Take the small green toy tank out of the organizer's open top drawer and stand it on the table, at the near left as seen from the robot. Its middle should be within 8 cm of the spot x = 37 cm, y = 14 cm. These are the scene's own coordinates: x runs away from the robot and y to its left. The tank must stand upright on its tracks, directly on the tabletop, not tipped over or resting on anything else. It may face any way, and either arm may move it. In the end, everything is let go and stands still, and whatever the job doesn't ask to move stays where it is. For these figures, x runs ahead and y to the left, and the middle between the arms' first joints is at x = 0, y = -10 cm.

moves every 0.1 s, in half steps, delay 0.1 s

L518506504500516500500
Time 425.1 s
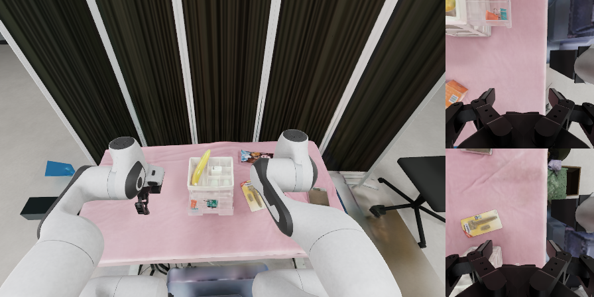C547 R551696366498600500500500400085e554612248 L428698360499600498500498400085e429613243

L536512507500532500500
L572524514500562500500
L600536523501586498500
L628552529500608500500
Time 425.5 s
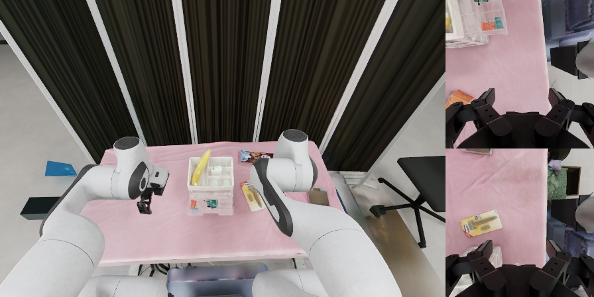C547 R551696366498600500500500400085e554612248 L433698361499600499483499402085e427612244

L642562532498622499500
L650568533498630499492
L651570536498634499492
L650570539498636499490
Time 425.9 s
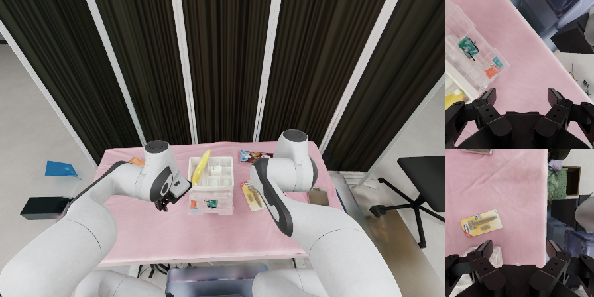C547 R551696366498600500500500400085e554612248 L453705364499600501430500429079e422609253

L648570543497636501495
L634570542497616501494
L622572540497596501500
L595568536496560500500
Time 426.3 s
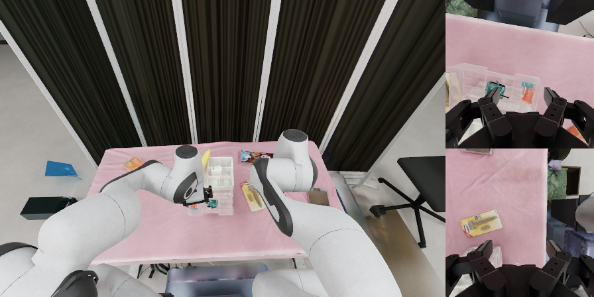C547 R551696366498600500500500400085e554612248 L474714368501600502401501485070e423605269

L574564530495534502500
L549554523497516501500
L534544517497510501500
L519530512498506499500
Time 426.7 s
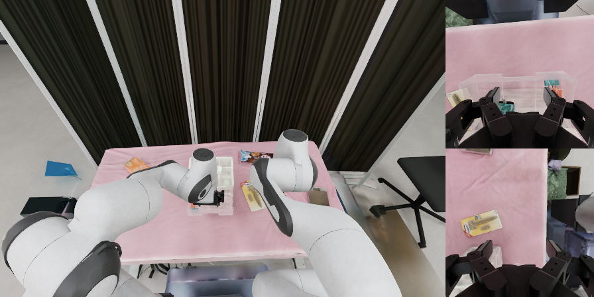C547 R551696366498600500500500400085e554612248 L484722371500600501400500504069e429604280

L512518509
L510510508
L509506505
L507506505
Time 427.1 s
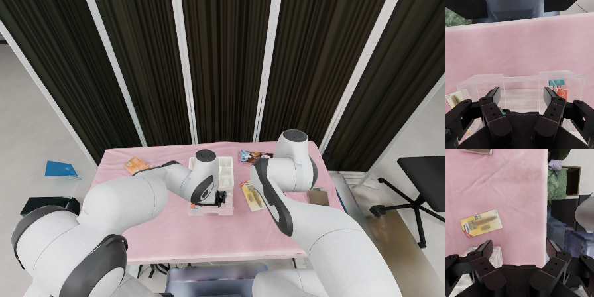C547 R551696366498600500500500400085e554612248 L485724372500600500400500505069e431604283

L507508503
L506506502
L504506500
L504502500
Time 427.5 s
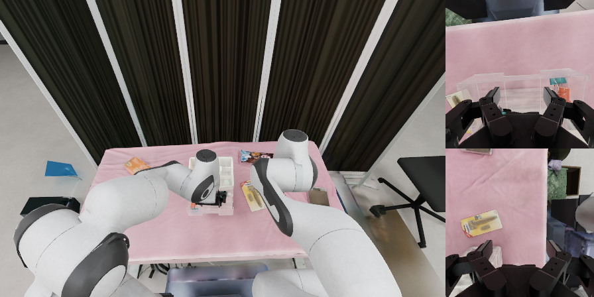C547 R551696366498600500500500400085e554612248 L486725373500600500400500506069e432604284

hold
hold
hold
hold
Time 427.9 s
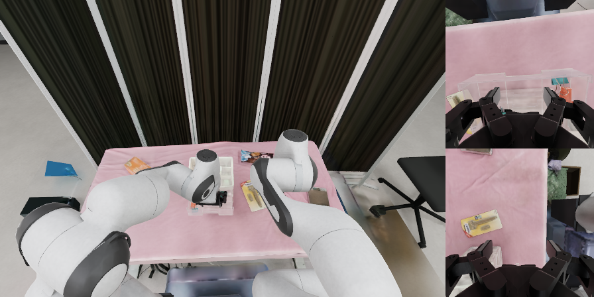C547 R551696366498600500500500400085e554612248 L486725373500600500400500506069e432604285

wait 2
L503494510511498500500
L509490521522498500500
L517486541538494501500
L518484554548492503500
L516490555548490503500
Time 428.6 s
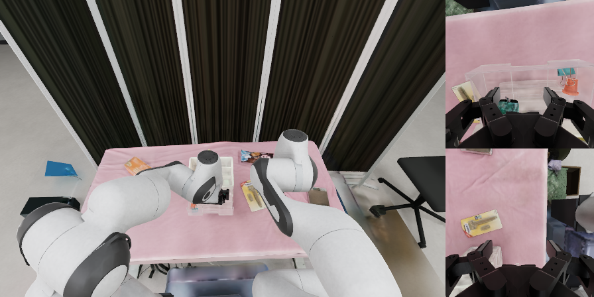C547 R551696366498600500500500400085e554612248 L490723377502599511400501506069e432604284

L513496552544490502500
L507504539532492501500
L502510529521494501500
L496510518512496502500
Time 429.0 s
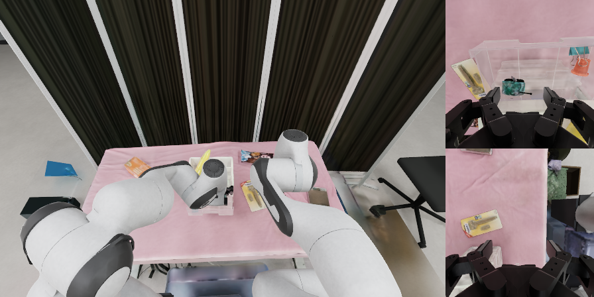C547 R551696366498600500500500400085e554612248 L494722385501595532400500503069e434604285

L494508511508496501500
L492506505506496502500
L492504503
L492504503
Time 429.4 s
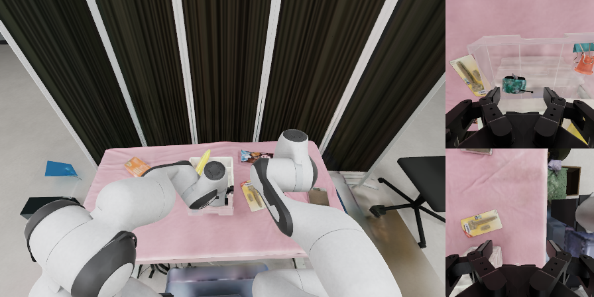C547 R551696366498600500500500400085e554612248 L494722386501594533400500502069e435604286

L492504503
L493504502
L496502500
L496502499
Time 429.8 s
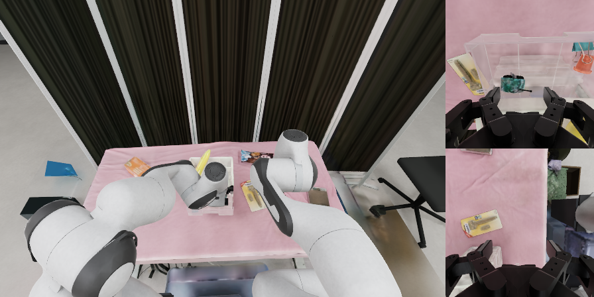C547 R551696366498600500500500400085e554612248 L493723387500594534400499501069e435604286

hold
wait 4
L500510504494500498500
L501520509488500498500
L502532511482500497500
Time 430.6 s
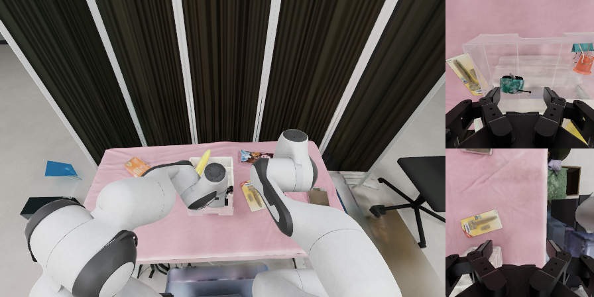C547 R551696366498600500500500400085e554612248 L493723386500594534400499500069e435605287

L503540516479502499500
L503536520481502499500
L506530519485502501500
L503518516489502500500
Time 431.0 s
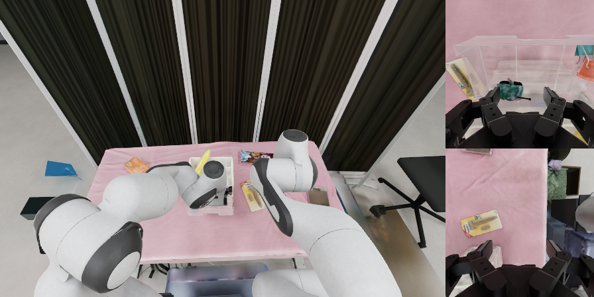C547 R551696366498600500500500400085e554612248 L492728387500596528400500500069e436605290

L498508512491502501500
L488502508494502500500
L478498507494502500500
L467498507494502500500
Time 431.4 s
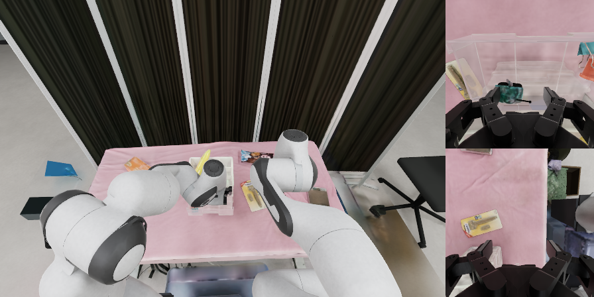C547 R551696366498600500500500400085e554612248 L492730388500596527400500500069e437606293

L458498503
L455498500
L455498494
L461498490
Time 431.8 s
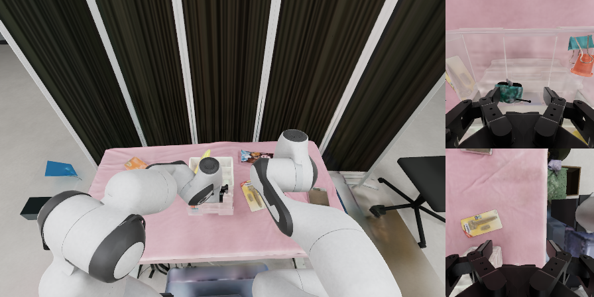C547 R551696366498600500500500400085e554612248 L487730390500596526400500500069e436606293

L469500486
L486496482
L500492477494502498500
L519488473490506498500
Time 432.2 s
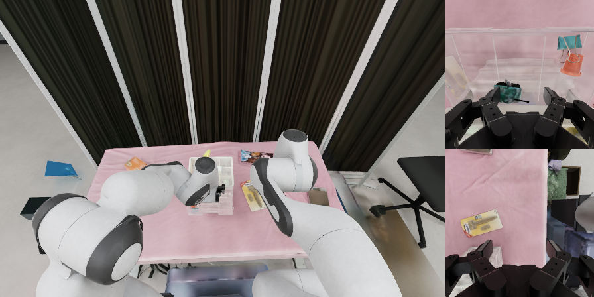C547 R551696366498600500500500400085e554612248 L484730390500597526400500500069e435605292

L535484470488510498500
L538484472487512500500
L538486478487512501500
L526486486489508502500
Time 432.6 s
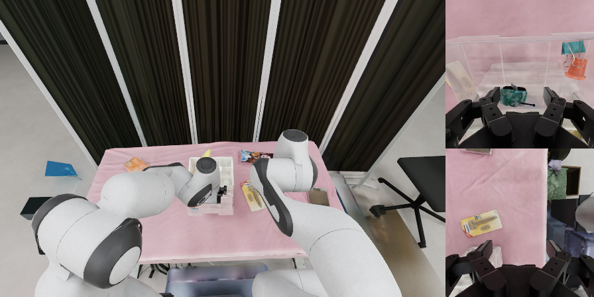C547 R551696366498600500500500400085e554612248 L488729387501597524400500504069e436605291

L518488492489506500500
L513492494492504499500
L509494493492504499500
L509496493492502499500
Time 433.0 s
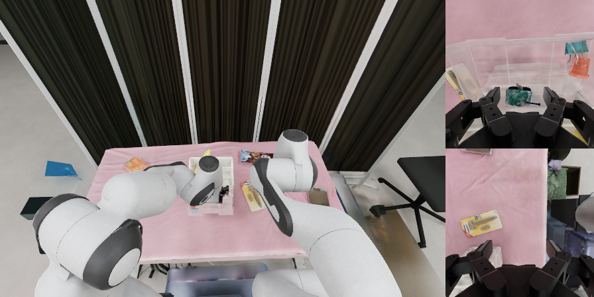C547 R551696366498600500500500400085e554612248 L489728387501597523400500505069e436605291

L509496493492502499500
L508496495494502500500
L507496498
L503498499
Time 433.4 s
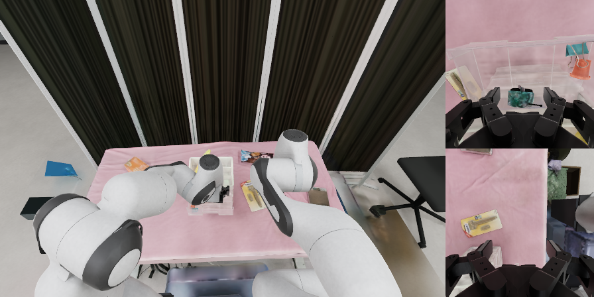C547 R551696366498600500500500400085e554612248 L490728386502598520400501506069e436605291

hold
L497502501
L497502501
hold
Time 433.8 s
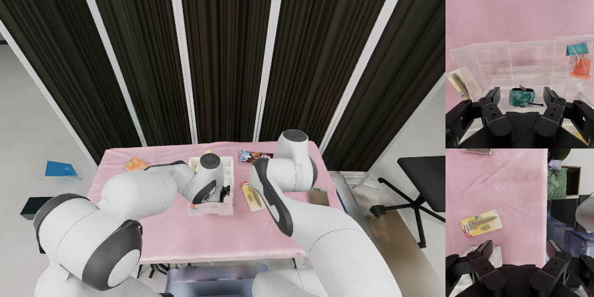C547 R551696366498600500500500400085e554612248 L490727386502598519400501506069e436605291

hold
hold
L499510508513500500495
L499516515525500501495
L499526519532498499500
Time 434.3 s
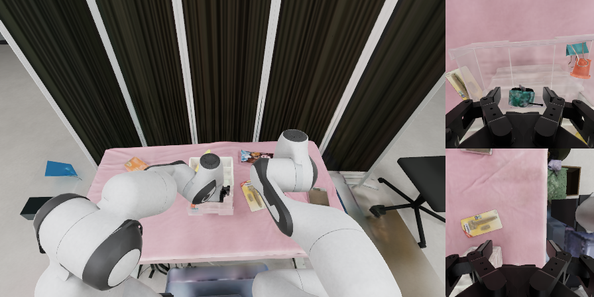C547 R551696366498600500500500400085e554612248 L490728387501598521400500506066e436605291

L498534516530498499500
L496532509520498497500
L500528506515498495500
L503516503508498495500
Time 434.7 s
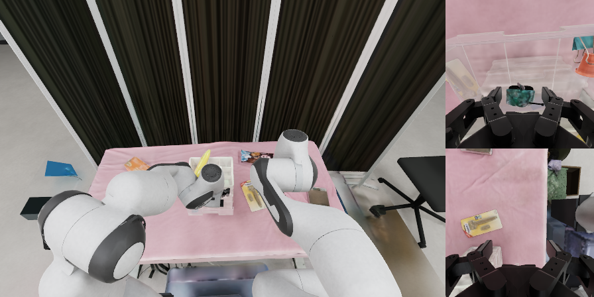C547 R551696366498600500500500400085e554612248 L490732389500595532400498506064e437606293

L504508501507500494500
L505504498506500496500
L505500498506500496500
L503502497506500496500
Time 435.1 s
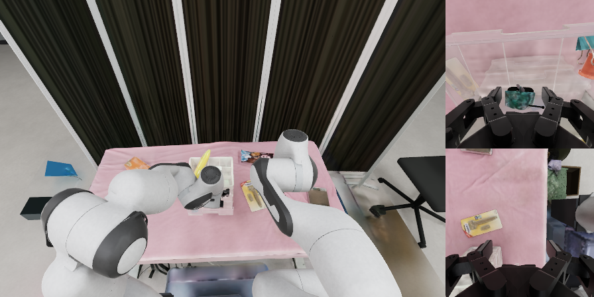C547 R551696366498600500500500400085e554612248 L490733390500594534400498506064e437606295

L503502497506500496500
L501502496
L500502496
hold
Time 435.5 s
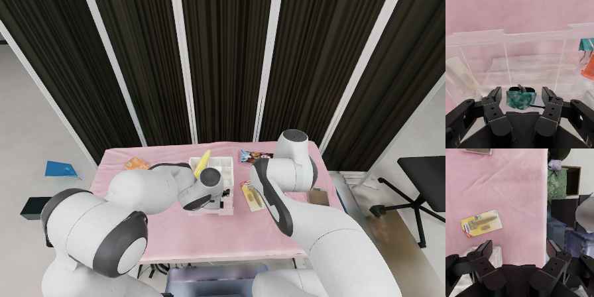C547 R551696366498600500500500400085e554612248 L490733390502593536400500506064e437606295

hold
hold
hold
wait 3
L500496500500500500460
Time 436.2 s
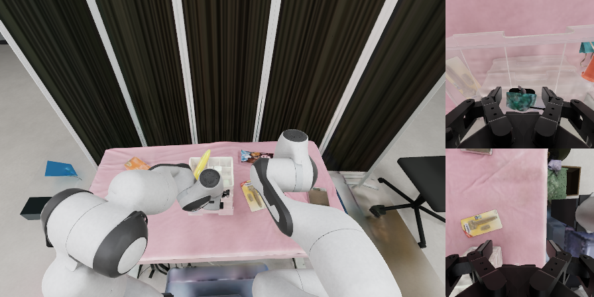C547 R551696366498600500500500400085e554612248 L490733390502593536400500506064e437606295

L500496500500500500460
L500494500500500500460
L500496500499500502460
L500492496499500502460
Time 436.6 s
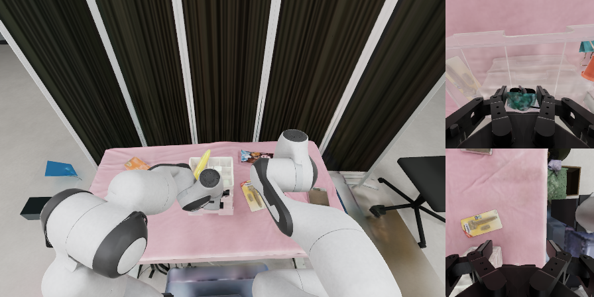C547 R551696366498600500500500400085e554612248 L490733390502593536400500506047e437606295

L499490491499500502460
L498486465499500502460
L497484439
L497470428
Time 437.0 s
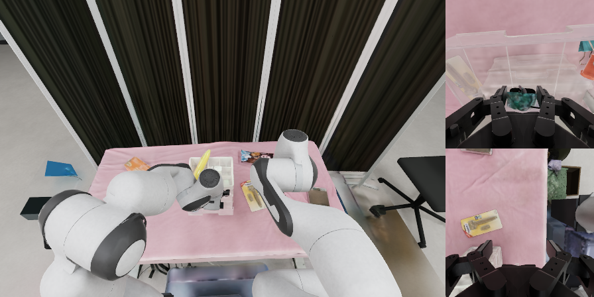C547 R551696366498600500500500400085e554612248 L490732389503593537400500506047e436606293

L496456426
L495426445
L493404463
L493422478
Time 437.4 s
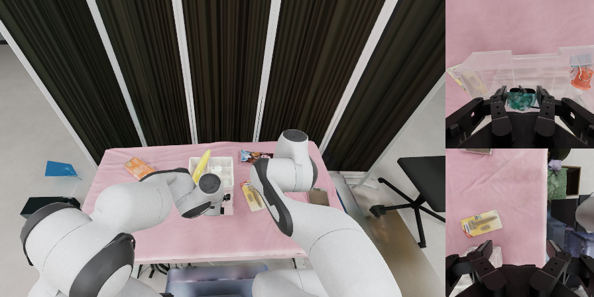C547 R551696366498600500500500400085e554612248 L491726381502593537400500505047e433604283

L493450485
L494480487
L494502487494502500490
L496508488491502501490
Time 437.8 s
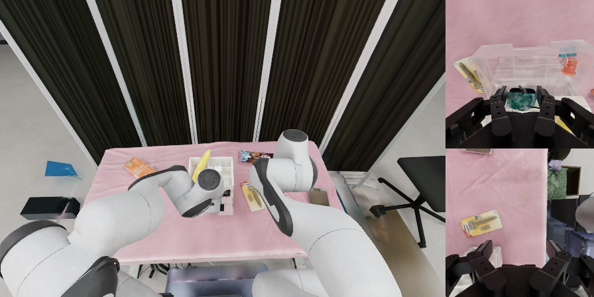C547 R551696366498600500500500400085e554612248 L490717380502592539400500505047e430604275

L499506491494502500490
L501500496
hold
hold
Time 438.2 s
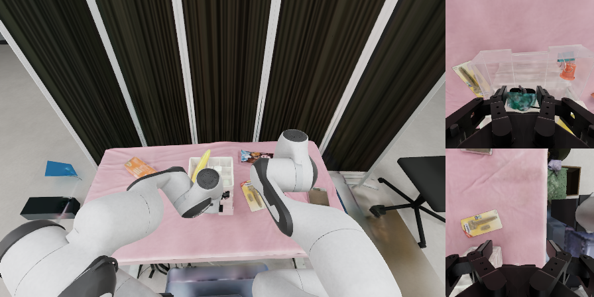C547 R551696366498600500500500400085e554612248 L490718379502593536400500506047e429604275

hold
hold
hold
hold
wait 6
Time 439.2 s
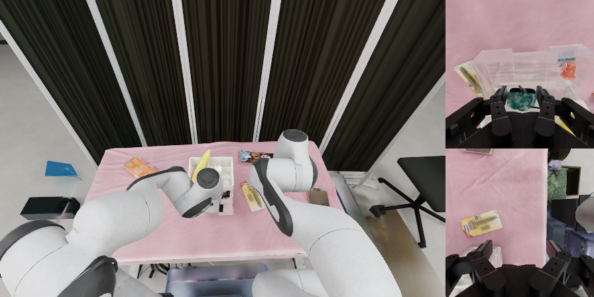C547 R551696366498600500500500400085e554612248 L490718379502593536400500506047e429604275

hold
L479494494500490500490
L459486489500482500490
L423472482500468500490
L394462475503456499490
L360458469503444499490
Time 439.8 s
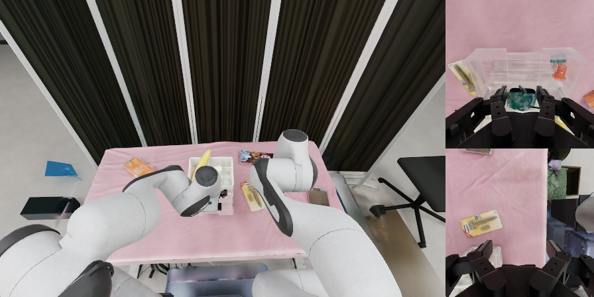C547 R551696366498600500500500400085e554612248 L483715378497594534400499495047e426605269

L339458463504436500490
L325472466505432498490
L321486471505430498490
L324520485505428498490
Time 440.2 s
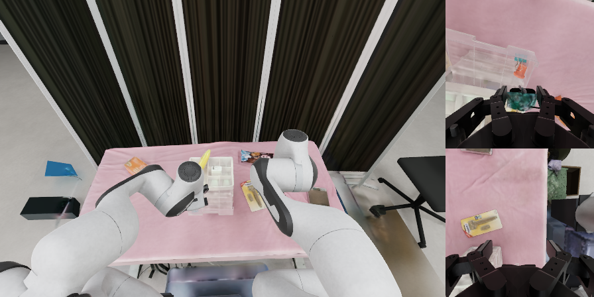C547 R551696366498600500500500400085e554612248 L463710375488594532405498468047e423607258

L332548497504428500490
L348582511506428502490
L360608524505430504490
L385634533505432504490
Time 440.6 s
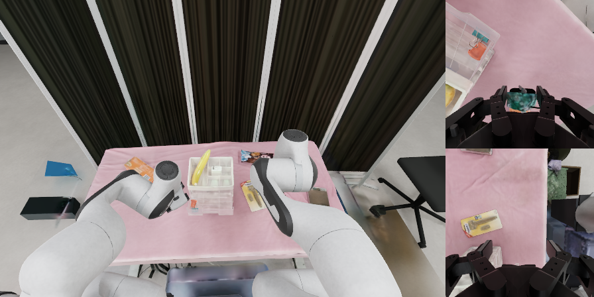C547 R551696366498600500500500400085e554612248 L438714374478594526423500436047e426608254

L406656535503432503490
L434672516502452501490
L458680497501470498490
L487668478501486496490
